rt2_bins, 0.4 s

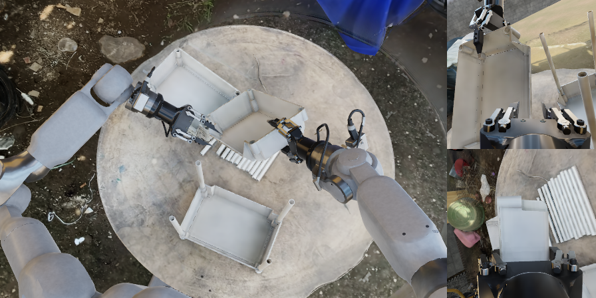R 546 1 328, 34 65 -68, -36 -58 -73, 69. L 487 140 276, 6 -90 -43, -92 11 -36, 36. Camera 133 -47 1275, 32 14 -94, 42 -91 0

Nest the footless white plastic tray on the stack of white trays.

0 128 128 128 128 128 128 98 130 114 122 128 130 130 165
